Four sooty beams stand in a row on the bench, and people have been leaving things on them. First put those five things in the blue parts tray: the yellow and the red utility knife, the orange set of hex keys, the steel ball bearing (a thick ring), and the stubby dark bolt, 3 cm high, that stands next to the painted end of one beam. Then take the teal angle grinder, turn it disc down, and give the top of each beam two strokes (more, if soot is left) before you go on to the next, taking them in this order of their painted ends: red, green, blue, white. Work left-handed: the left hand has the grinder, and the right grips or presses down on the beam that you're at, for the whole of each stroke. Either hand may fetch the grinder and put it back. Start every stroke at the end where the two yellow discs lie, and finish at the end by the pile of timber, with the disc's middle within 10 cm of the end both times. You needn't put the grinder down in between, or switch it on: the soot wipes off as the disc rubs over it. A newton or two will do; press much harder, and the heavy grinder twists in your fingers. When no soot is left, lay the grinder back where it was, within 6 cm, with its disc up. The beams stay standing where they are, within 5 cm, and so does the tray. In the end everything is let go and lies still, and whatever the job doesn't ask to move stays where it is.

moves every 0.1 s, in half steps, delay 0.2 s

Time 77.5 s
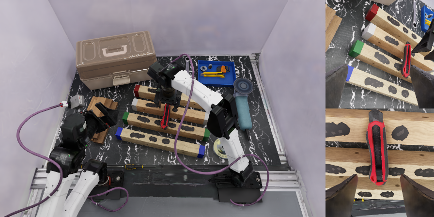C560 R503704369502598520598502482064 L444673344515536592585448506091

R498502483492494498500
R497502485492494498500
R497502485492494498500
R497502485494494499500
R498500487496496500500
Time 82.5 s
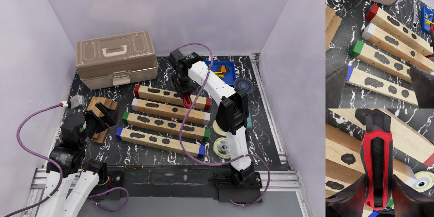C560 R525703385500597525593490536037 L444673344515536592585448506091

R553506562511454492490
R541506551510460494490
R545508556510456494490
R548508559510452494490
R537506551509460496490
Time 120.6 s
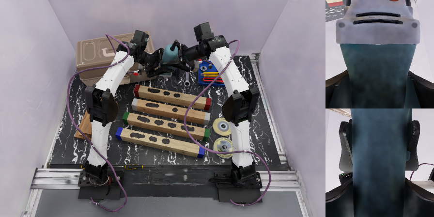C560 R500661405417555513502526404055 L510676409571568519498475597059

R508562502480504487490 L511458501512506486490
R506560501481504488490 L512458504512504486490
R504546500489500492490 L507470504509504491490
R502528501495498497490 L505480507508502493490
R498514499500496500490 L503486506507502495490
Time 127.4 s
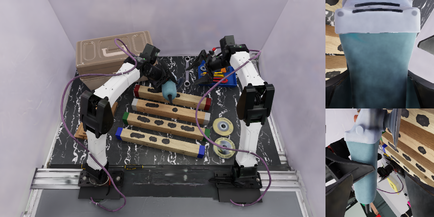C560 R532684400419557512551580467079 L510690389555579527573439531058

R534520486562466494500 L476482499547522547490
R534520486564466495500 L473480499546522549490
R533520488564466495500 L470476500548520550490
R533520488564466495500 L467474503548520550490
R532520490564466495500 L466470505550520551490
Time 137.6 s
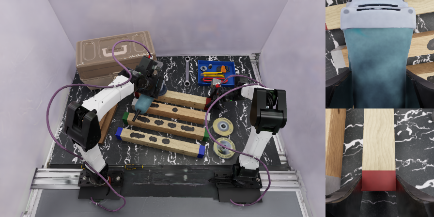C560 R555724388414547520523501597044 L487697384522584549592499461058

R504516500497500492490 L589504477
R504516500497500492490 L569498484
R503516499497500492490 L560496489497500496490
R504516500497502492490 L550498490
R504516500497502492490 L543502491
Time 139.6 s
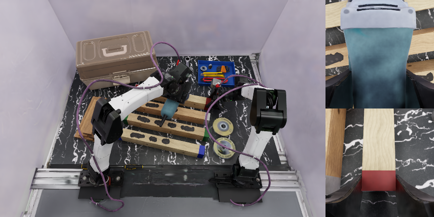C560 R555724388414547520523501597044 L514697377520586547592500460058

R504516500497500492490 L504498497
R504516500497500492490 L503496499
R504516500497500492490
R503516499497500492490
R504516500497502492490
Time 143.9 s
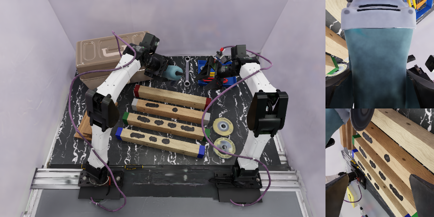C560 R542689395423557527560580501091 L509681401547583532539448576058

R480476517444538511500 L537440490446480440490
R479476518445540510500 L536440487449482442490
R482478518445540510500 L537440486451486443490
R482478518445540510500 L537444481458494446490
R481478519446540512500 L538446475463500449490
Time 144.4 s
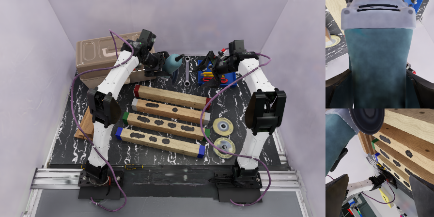C560 R538683397424560526551579466091 L509679406551581528511462592058

R483480520446540512500 L538450470472508454490
R481480519446538512500 L538452466478514457490
R481480519445538510500 L539452464483518459490
R481478519445538510500 L539452464485520460490
R482480518445538510500 L538452466487520459490
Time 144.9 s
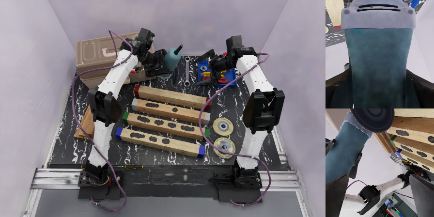C560 R535677399425562524536568436091 L508678408553581526498470596058

R482480518444538511500 L538452466486520461490
R490492515458530507500 L538454466490520463490
R490494515461528506500 L537458468491520466490
R491496513463526506500 L536460467493520469490
R490492515463526506500 L533466468493520471490
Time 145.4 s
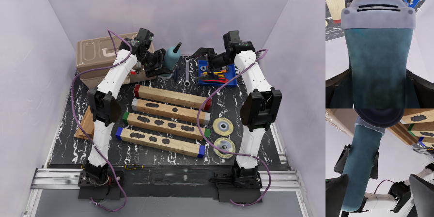C560 R531672401426564521519551416091 L509676408556579524496473596058

R493496514473520504500 L527470469492518476490
R493498512473520504500 L524474472493516478490
R493500512473518504500 L519478476495514484490
R493498514473518504500 L516482482496512486490
R493498514476516503500 L513482484498510487490
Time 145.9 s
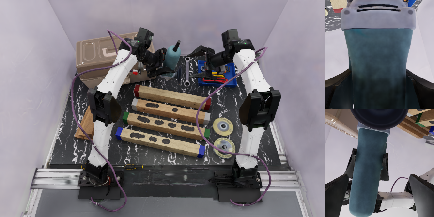C560 R529669401426565520509539408091 L511674406562575521498475597058

R493502512476516503500 L511484488498508490490
R497506510481512501500 L507486490499506493490
R499508511487510500500 L505490494500504496490
R501510512491506500500 L505492496
R501510512494504499500 L505492496
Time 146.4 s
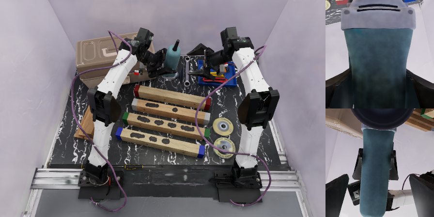C560 R528667402426565519501528404091 L513673404567573517500477597058

R502510510494504499500 L505492496
R502510510494504499500 L505492496
R501510507496504500500 L505492496
R502506505 L505492496
L505492496
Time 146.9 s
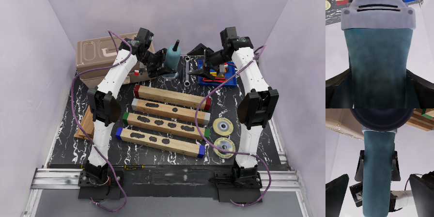C560 R528668403427565518499526403091 L513673404567573517500477597058

L505492496
L505492496
L505492496
L505492496
R490494497498498504500 L501496498
R482484495495498504500 L500498500500500500490
R460464490493496510500
R441444483493494514500
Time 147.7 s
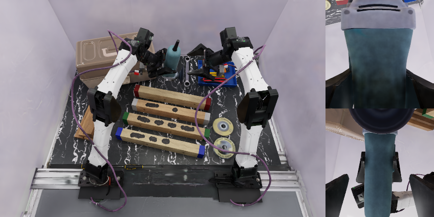C560 R528668403427566518498524403091 L513673404567573517500477597058

R448450479493494514500
R442446476492494516500
R444448482492496516500
R448450486493496514500
R446460487495494513500
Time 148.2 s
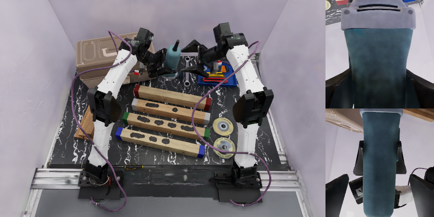C560 R520662403424563516499524403091 L513673404567573517501477597058

R451474490496496512500
R456484493494496511500 L501504498
R460490495497496510500 L501506498
R464492499500498509500 L501506498
R470492502501498507500 L501506498
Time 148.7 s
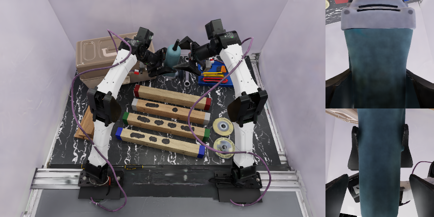C560 R510657402422560515499522403091 L513672405567572517500476597058

R472496501502498505500 L501506498
R478498500 L500506500
R479500500 L500504500
R479504500501496503500 L500504500
R484506501 L500504500
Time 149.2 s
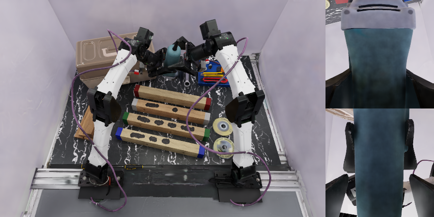C560 R506656401420559514499522403091 L513672405567572517500476597058

R488508501 L500504500
R493502501
R494494499
R496494500
R496494500
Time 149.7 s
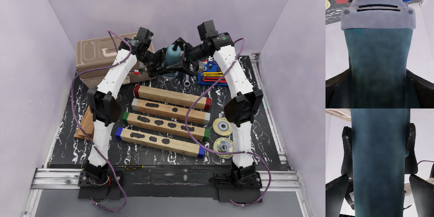C560 R504658402420559513500521402091 L513672404567573517500477597058

R496494500
R496496500
R496496498
R498496499499500502460
R499498497499500502460
R499498497499500502460
R500498500499500502460
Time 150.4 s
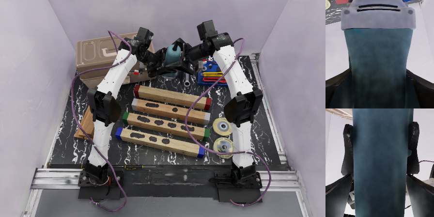C560 R503657402420558513500523403068 L513672404567573517500477597058

R500498500499500502460
R500498500499500502460
hold
hold
hold
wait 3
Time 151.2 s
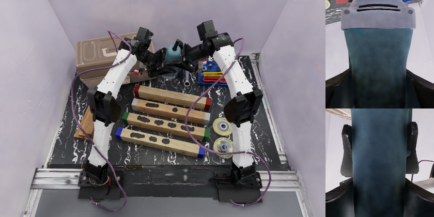C560 R503657402420558513500522403055 L513672404567573517500477597058

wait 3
R497474494508496506490 L495528497494498508490
R493452492514494512490 L488548496488496514490
R491438491520492517490 L483562493484494518490
R492434489520492517490 L482566495483494520490
R492436489520492517490 L482564495484494518490
R495432488521492516490 L485560494484494518490
R495430488522492514490 L486558493484496517490
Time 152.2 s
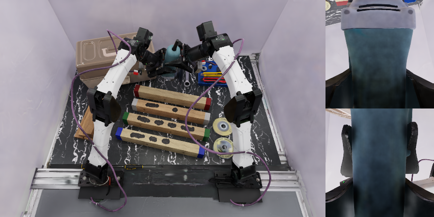C560 R503658402419557512500522402055 L512673405566573517500477597058

R496430486522492514490 L488556493484496517490
R496430486522492514490 L488556493484496517490
R496428486522492514490 L488556493484496517490
R495430488522494514490 L488556493484496517490
R495432488522494514490 L488554493484496517490
R495432488520494513490 L488554493484496517490
R495434488520494513490 L488552493485496515490
R495434488520494513490 L488552493485496515490
R495436488520494513490 L488552493485496515490
R497436489520494513490 L488550493485496515490
R497438489519494512490 L488550493485496515490
R497438489519494512490 L488548493485496515490
R497440489519494512490 L488548493486496513490
R496442491519494512490 L489548494486496513490
R496446491517494511490 L489550494486496513490
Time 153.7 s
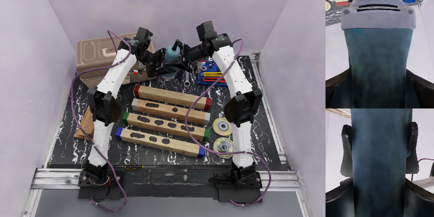C560 R503658402418556512501522402055 L512673405566573517500477597058

R496446491517494511490 L489548494487496511490
R495448493519494512490 L488546496489498512490
R494448495518494514490 L488546498489498512490
R491446495519492515490 L485544499491496513490
R493458496514494512490 L490530502494498508490
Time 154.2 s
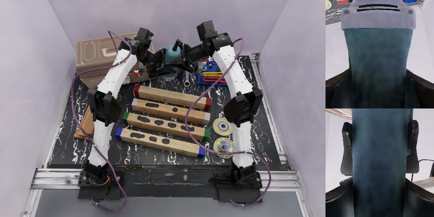C560 R503658401419558512500521402055 L512673404566573516500479598058

R495468497511496508490 L492522503497498505490
R496476498510498507490 L494514503498500504490
R497482501509498505490 L496508503502500501490
R497486501507498504490 L498500504
R499492502504500502490 L499496506504502497490
R499496502 L499488506506502497490
R499502502502500501490 L501482507507502495490
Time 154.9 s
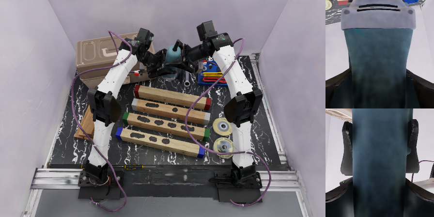C560 R503658401420559513500521402055 L513673404566573516500479598058

L503480508508502493490
L503480508508502493490
L501482507507502495490
L502482505507502495490
L501482507507502495490
L501482507507502495490
L501484507507502495490
L502484505507502495490
L503484504506502497490
R498502504 L503486504506502497490
R497502505 L502486505506502497490
R498502504 L502486505506502497490
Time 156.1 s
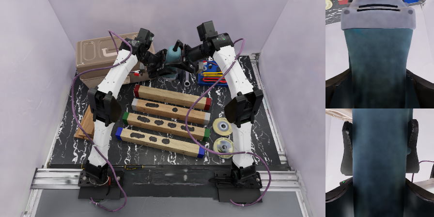C560 R504658401420559513499521402055 L513673404566573515500479598058

R498502504 L503486504506502497490
R498502504 L503486504506500497490
R496502503 L501488503506500497490
R496500503 L501488503505500496490
R496502503 L501488503
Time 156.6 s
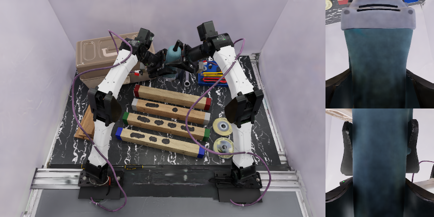C560 R504658401420559513499521402055 L513673404566573515501479598058

R496500503 L500488500
R496500500 L500488500
R496500500 L498488499
R494498499 L497488496
R494498499 L497488496
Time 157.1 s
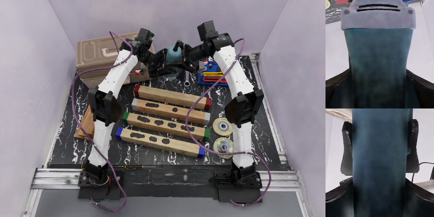C560 R504658402421559515499523403055 L514673405567572516501477597058

R494498499 L497488496500500500534
R494498499 L497488496500500500534
R494498499 L497488496500500500532
R494498499 L497492496
R496498500 L496494495
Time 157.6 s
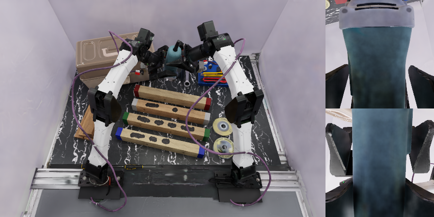C560 R504658402421559515499523403055 L514673405568572517501476597089

R496498500 L497496496
R496498500 L498498495
R496498500 L496506498496498498500
R495498502499496506490 L495518502
R494498503502494510490 L493522505496498495500
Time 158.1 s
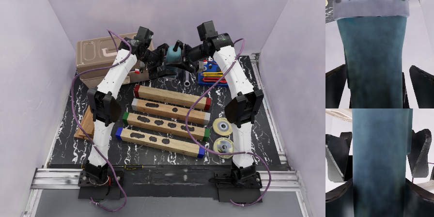C560 R504658402421559514499522403055 L513671405568571518501474597091

R493500505502494513490 L492520511499498493500
R492500507503492515490 L493520514500500491500
R491502509503492515490 L494516515503500490500
R493502505503492515490 L496512516503500490500
R495500504501492514490 L500512509502500492500
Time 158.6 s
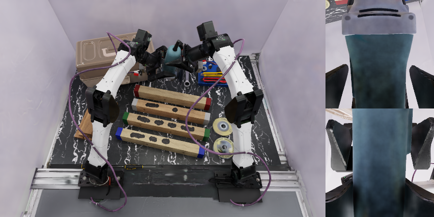C560 R503658402420558514499523403055 L512674405569570517500477597091

R496500503501492512490 L502506505501500494500
R500496500502494510490 L503504504
R500496500502494510490
R500496500502494510490
R498496499500494509490 L500504500
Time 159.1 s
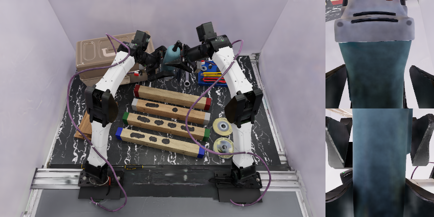C560 R502659403418556514500524403055 L511675407571568518500475597091

R496494498503494508490 L500504500
R497486496503494508490
R496486498504494509490
R496486498504494509490
R496484495504494509490
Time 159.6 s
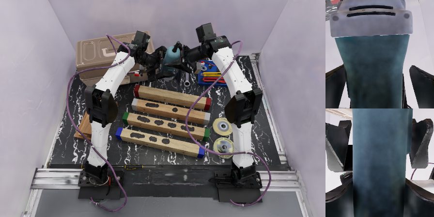C560 R502660403418556513500523403055 L512675407572567517499475597091

R496484495504494509490
R492480494506494510490
R492476494506494510490
R492474494506494510490
R492470494506494510490
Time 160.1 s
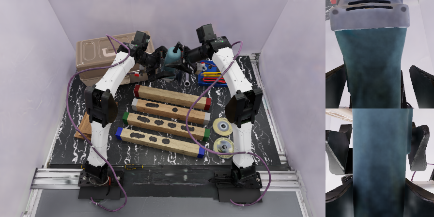C560 R503662403418556513500521402055 L512675407572567518499476597091

R492468494506494510490
R492468494506494510490
R492468494506494510490
R492470494506494510490
R492470494506494510490
R492470494506494510490
R492470494506494510490
R492470494506494510490
R492474494506494510490
R495480493504494509490
R495484493503494508490
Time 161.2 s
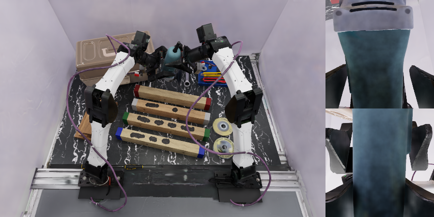C560 R503661404418556513500523403055 L512675407572567518499476597091

R495484493503494508490
R494488495502496505490 L502506501499502497500
R496492495 L504512500500504496500
R498496499502498501490 L506518501499506493500
L507512504501504494500
L506500505503504495500
L505494507505502496500
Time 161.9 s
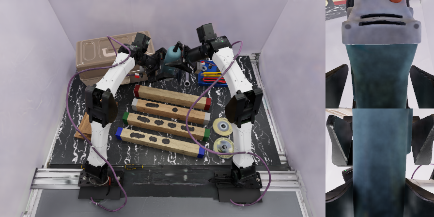C560 R503661404418556513500523403055 L512678406573567515500478598091

L504496505505502496500
L503496506
L503498506
L502496505
R498506499
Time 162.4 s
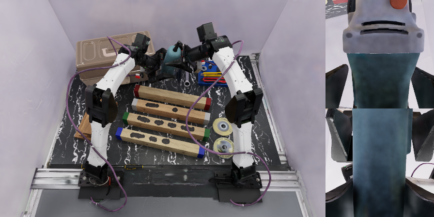C560 R503660404418555514500524403055 L512678407574566515500478597091

R498506499
R500506500
R500506500
R500504500
R498506499
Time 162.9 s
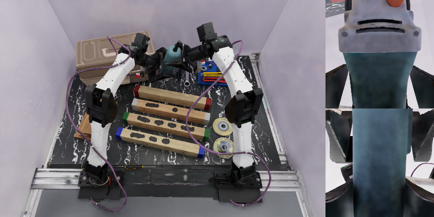C560 R503660404418555514500525403055 L512677407575564516500476597091

R498504499
R498504499
R498504499
R498502499 L503496499
R498500499 L504490500502500501500
R498498499500500500490 L505488498
L505490498
L504498497
L505502496
L505502496
L505504496
L504504497
L504506497
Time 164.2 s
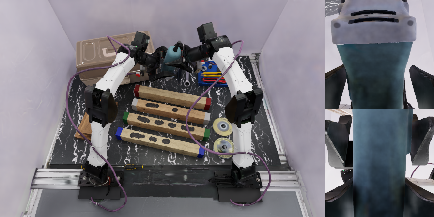C560 R503660404418555514500525403055 L512675408575564517500474597091

L501506498
L500510500
L500510500
L502508501
L502508501
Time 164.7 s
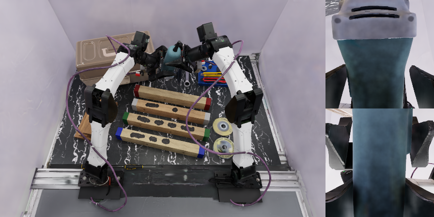C560 R503660404418555514500525403055 L512675407575564517500475597091

L502508501
L502506501
L502506501
L502506501
L500506500
L500506500
L500504500
L500504500
hold
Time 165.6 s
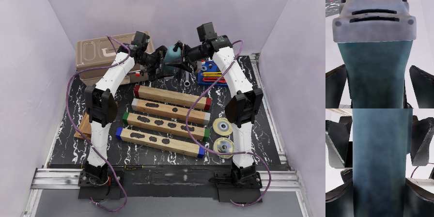C560 R503659404418555514500525403055 L512675407575564517500475597091

hold
hold
hold
hold
L500500500501500498460
R498498499 L500500500501500498460
